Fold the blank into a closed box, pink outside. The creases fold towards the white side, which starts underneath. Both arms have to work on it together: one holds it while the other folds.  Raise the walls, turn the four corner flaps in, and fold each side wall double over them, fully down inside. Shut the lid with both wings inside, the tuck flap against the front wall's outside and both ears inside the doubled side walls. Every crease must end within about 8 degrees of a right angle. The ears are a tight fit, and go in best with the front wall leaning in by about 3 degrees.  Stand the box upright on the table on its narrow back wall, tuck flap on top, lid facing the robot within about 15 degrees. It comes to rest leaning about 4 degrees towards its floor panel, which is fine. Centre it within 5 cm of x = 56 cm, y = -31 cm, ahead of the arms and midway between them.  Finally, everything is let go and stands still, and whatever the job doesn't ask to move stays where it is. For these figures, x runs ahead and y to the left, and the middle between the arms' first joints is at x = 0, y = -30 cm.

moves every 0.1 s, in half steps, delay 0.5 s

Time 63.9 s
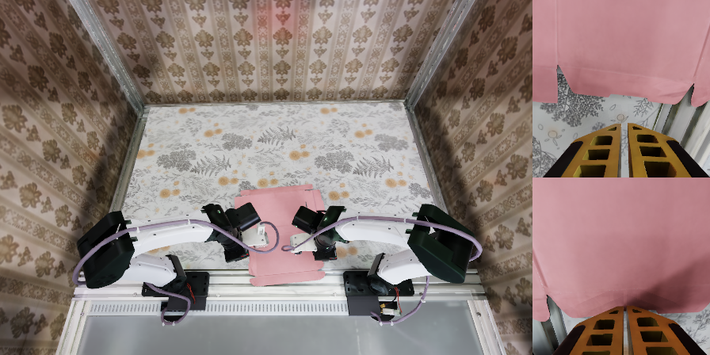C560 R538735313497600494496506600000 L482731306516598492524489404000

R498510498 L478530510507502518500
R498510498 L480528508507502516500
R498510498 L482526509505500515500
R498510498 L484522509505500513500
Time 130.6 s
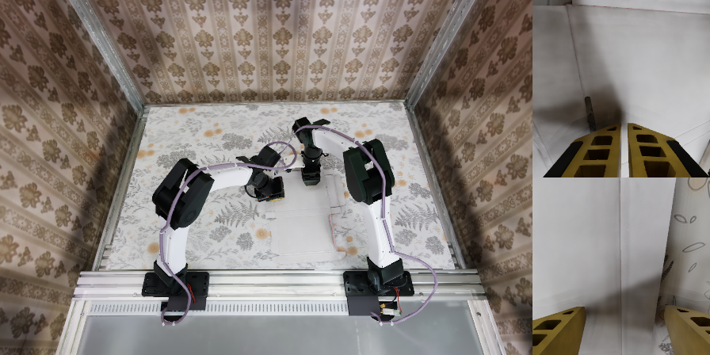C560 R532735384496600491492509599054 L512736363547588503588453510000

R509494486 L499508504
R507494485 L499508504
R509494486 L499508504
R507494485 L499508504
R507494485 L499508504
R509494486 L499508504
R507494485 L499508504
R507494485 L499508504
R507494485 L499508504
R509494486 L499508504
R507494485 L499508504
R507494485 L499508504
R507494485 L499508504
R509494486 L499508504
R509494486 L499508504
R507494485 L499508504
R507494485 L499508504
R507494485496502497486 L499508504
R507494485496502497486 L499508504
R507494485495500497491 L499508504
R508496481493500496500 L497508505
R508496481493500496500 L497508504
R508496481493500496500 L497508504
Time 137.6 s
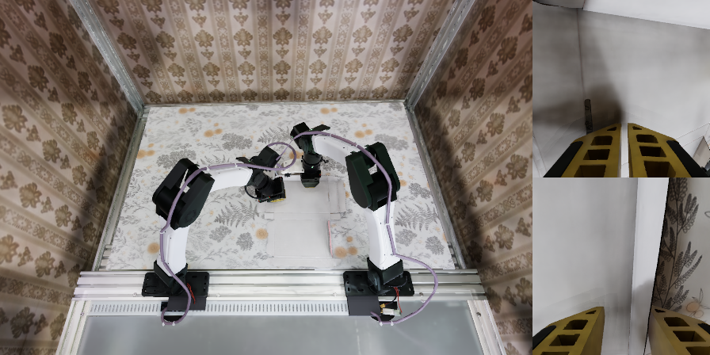C560 R532734379498600494499506600031 L513736362549587501586451511000

L495510503
L495510503
L495510503
L495510503
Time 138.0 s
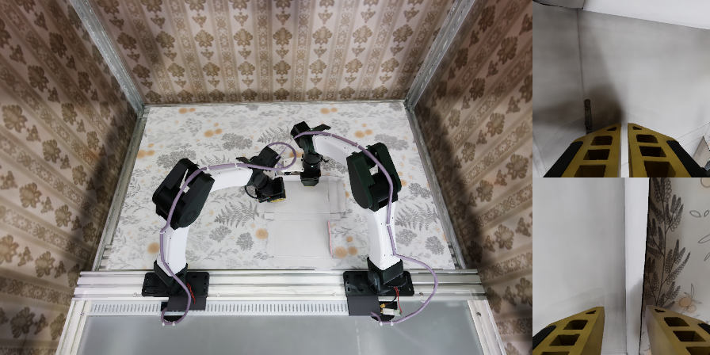C560 R532733380497600496502504600031 L513736362549587502586451511000

R500502500498498500469 L495510503
R500502500498498500469 L495510503
R500502498498498500489 L495510503
L494510501
R500504500 L494510501
R500504500 L494510501
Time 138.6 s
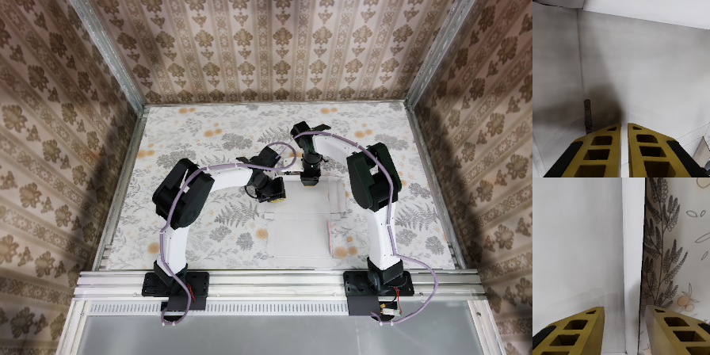C560 R532733380497600497502503600011 L513736362549587502586451511000

R500504500 L494510501
R500504500 L494510501
R500504500 L494510501
R500506500 L494510501
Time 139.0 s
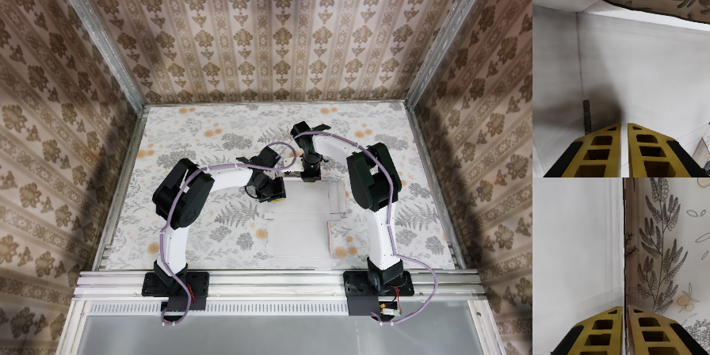C560 R532733380497600497502503600002 L514736362550587502586450511000

R500506500 L494512501
R500504500 L494512501
R500504500 L494512501
R500504500 L494510501
R500504500 L494510501
R500504500 L494510501
R500504500 L494510501
R500504500 L494510501
R500504500 L494510501
R498504500 L494510501
R498504500 L494510501
R498504500 L494510501
R500504500 L494512501
R500504500500500500525 L494512501
R500504500500500500525 L494510501
R498504498498500500517 L494512501
L494512501
L494510501
L494510501
L494510501
L494512501
R500480500 L494510501
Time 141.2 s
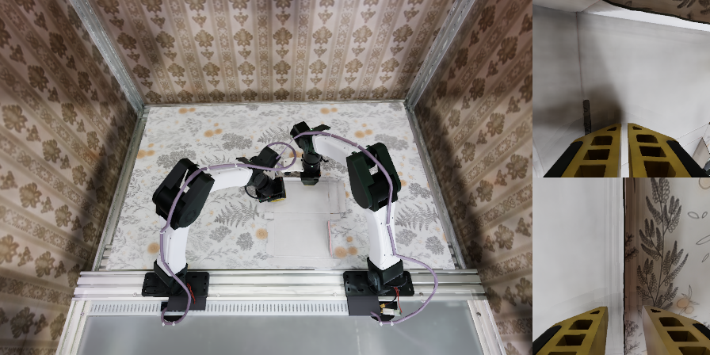C560 R532733380497600496501504600025 L514736362550587502586450511000

R500462500 L494510501
R500446498 L494512501
R503440495 L494510501
R518448481500518502514 L494510501
R530456473502534502514 L494512501
R537460467503548505508 L494512501
R544458466507556506500 L494510501
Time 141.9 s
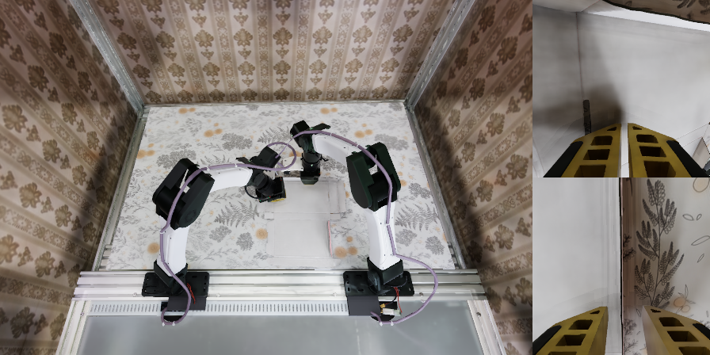C560 R532731381497600497501503600025 L514736362550587502586450511000

R544460474511562508500 L494510501
R543464480513564509500 L494510501
R540466486514564509500 L494510501
R537468487514564509500 L494510501
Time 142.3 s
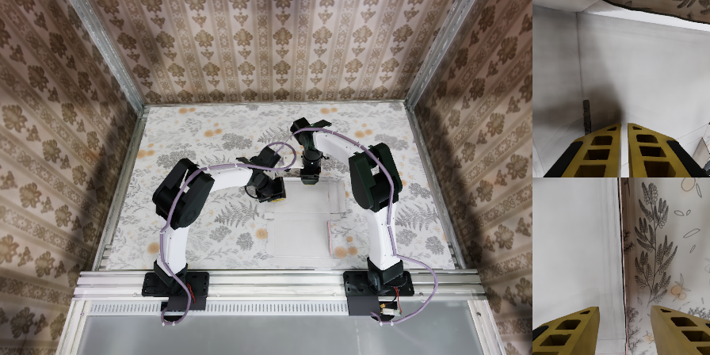C560 R533728378497600495509505599039 L514736362550587502586450511000

R537468487514564509500 L494512501
R537468487517564508500 L494512501
R529474469517564508500 L494512501
R520480451517564508500 L494510501
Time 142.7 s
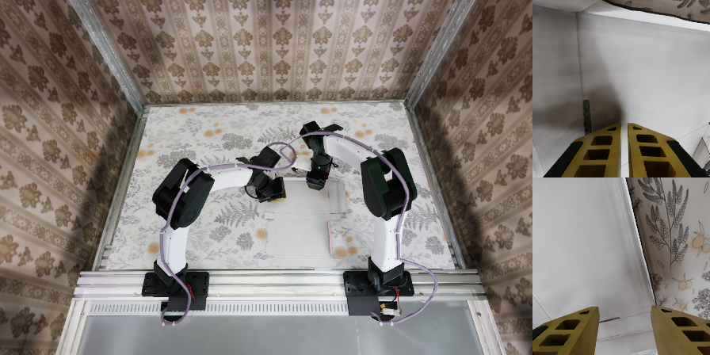C560 R541725373495600497536504593039 L514736362550587502586450511000

R515484438517564508500 L494510501
R509486436517564508500 L494510501
R505488438519564506500 L494510501
R504492440517566506500 L494512501
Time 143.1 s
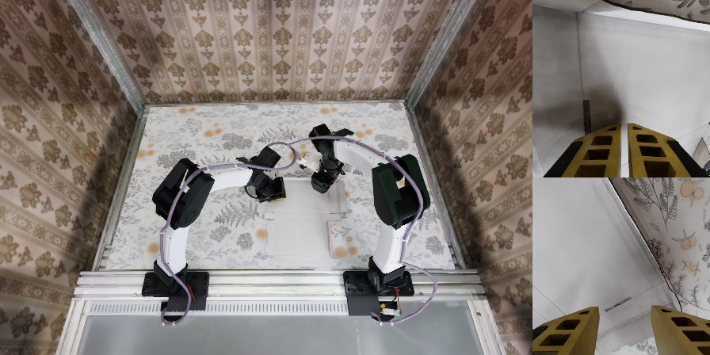C560 R546724369493600501560503580039 L514736362550587502586450511000

R508494438517568506500 L494512501
R510494439518568504500 L494510501
R514494444518566504500 L494510501
R512494453518560504500 L494512501
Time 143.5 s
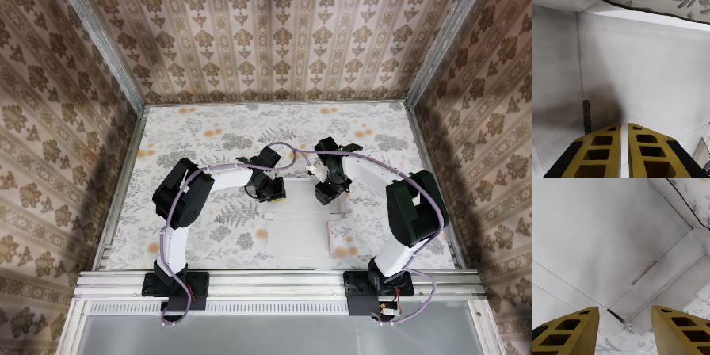C560 R549724355492600504580504560039 L514736362550587502586450511000

R513494466518554502500 L494512501
R511494484516540501500 L494510501
R513494488515534499500 L494512501
R515496489515530499500 L494512501
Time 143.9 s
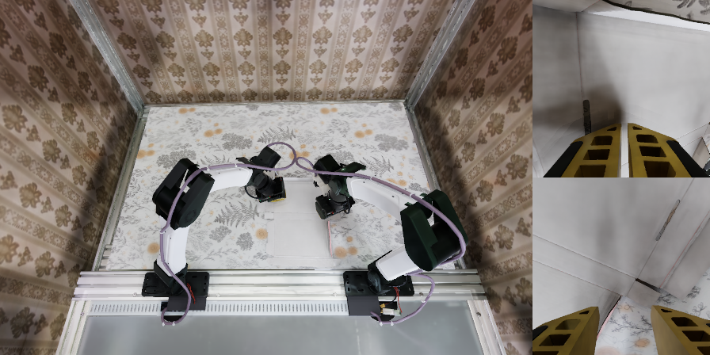C560 R550724342493599509593503536039 L514736362550587502586450511000

R515496485515526499500 L494510501
R515496489515524499500 L494510501
R514494493513524498500 L494512501
R514496493513522498500 L494510501
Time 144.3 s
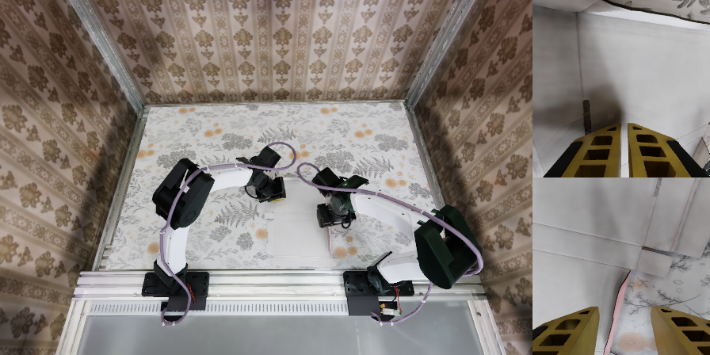C560 R550724336494599512598504518039 L514736362550587502586450511000

R515496489513522498500 L494510501
R517496489513518498500 L494512501
R515496497511514498500 L494510501
R518496502509512496500 L494510501
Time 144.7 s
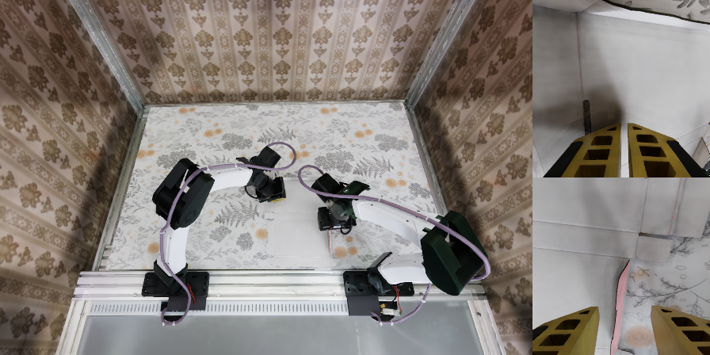C560 R551724333495599515599504509039 L514736362550587502586450511000

R518498504509508496500 L494510501
R518496504509508496500 L494512501
R518498504509506496500 L494510501
R514496503509504496500 L494512501
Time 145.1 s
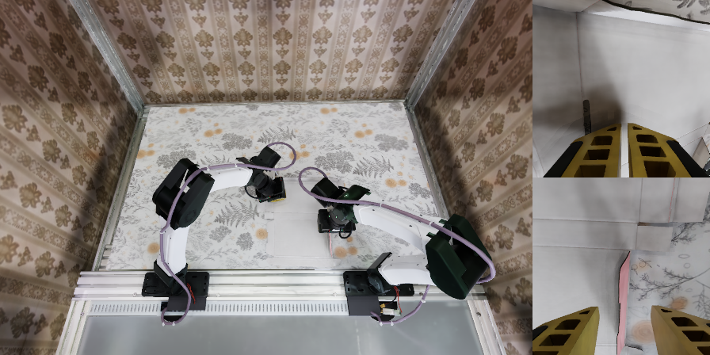C560 R550724331494599516600505503039 L514736362550587502586450511000

R509498504507502497500 L494512501
R504498503 L494510501
L492512500
L494510501
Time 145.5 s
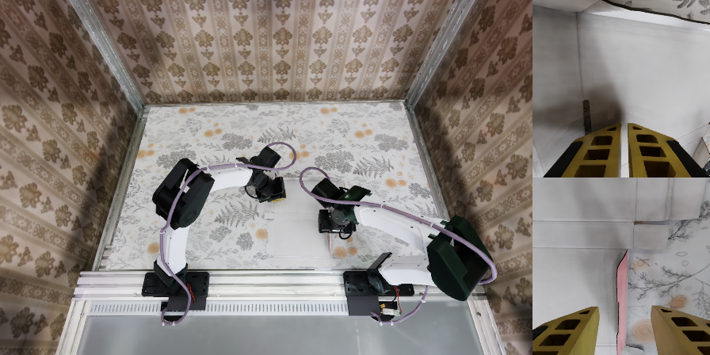C560 R552724331496598518600504500039 L514736362550587502586450511000

L494510501
L494512501
L494512501
R498518502 L494512501
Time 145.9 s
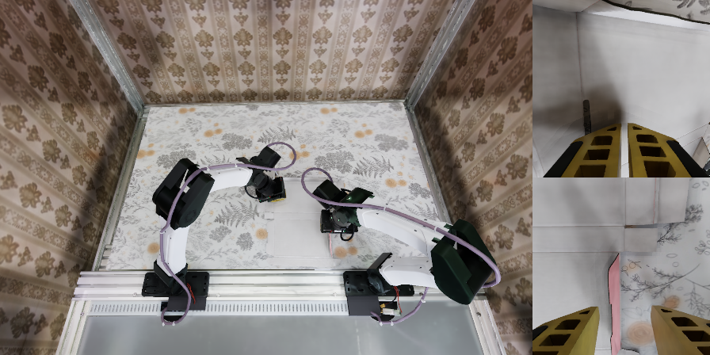C560 R553724331497598521600503499039 L514736362550587502586450511000

R495534503 L494514501
R491548506 L494514501
R485552513 L494516501
R483538515 L494516501
R485520515 L494516501
R485508513503502505460 L494516501
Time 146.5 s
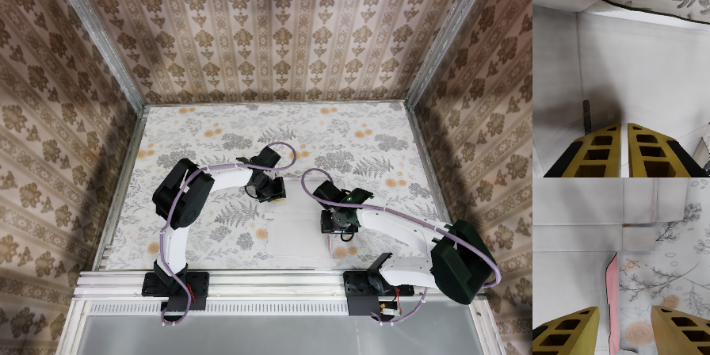C560 R554727330498598519600502499039 L514736362550587502586450511000

R490506510502502502460 L492516500
R493506505500502500483 L492516500
R495506503 L490516500
R498506502 L490516500
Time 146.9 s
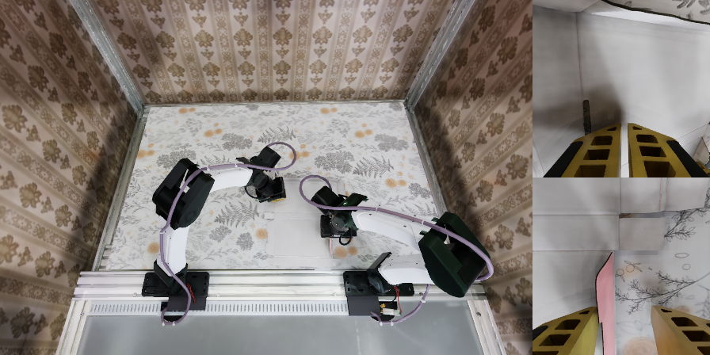C560 R553732330498598519600502500039 L514736362550587502586450511000

R500506502 L490516500
R498506500 L490516500
R498506502 L490516500
R500506500 L490516500
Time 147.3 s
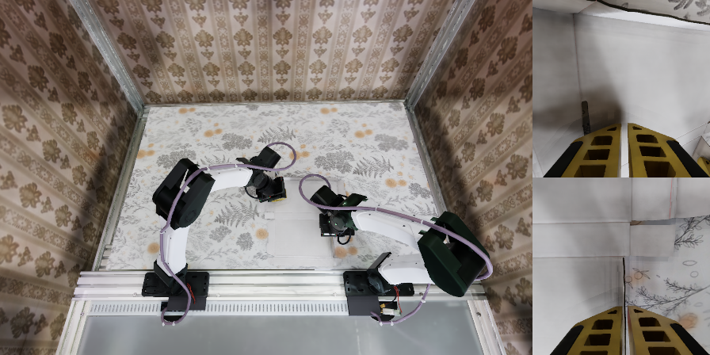C560 R552732332497598521600503499002 L514736363551586502586449510000

R500506502 L490516500
R498506500 L490516500
R498506500 L490516500
R500500502486500499499 L490516500
R499492504476500499499 L490516500
R497488505465498501499 L490516500
R499484506460498504499 L490516500
R499480506460498504499 L490516500
R499478506462498505499 L490516500
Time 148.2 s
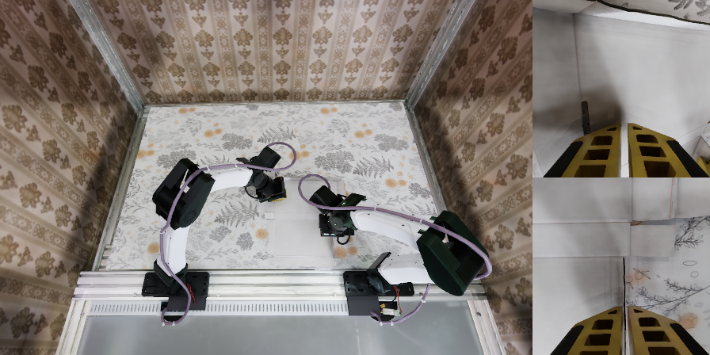C560 R552732332498598519600502499002 L514736363551586503586449510000

R498472510473500505499 L490516500
R497468514482500507499 L490516500
R496464520491500506499 L488516498501498506500
R495462524495500505499 L488516498501498506500
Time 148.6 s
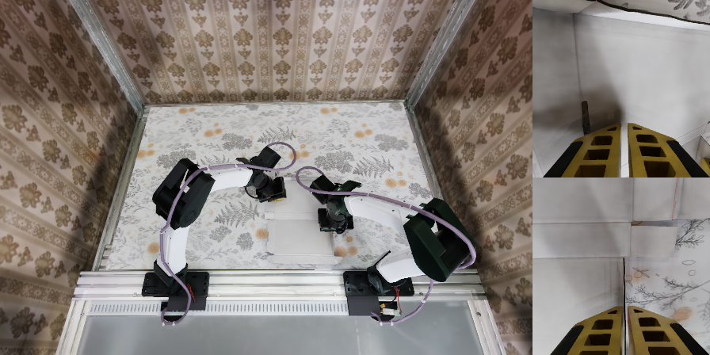C560 R552730332499600502600501499002 L514736363551586503586449510000

R494466529497500505499 L487516495501498506500
R492470531501500506499 L485518493498498508500
R491474533502500509499 L485518493498498508500
R489476536504502509499 L484518491498500508500
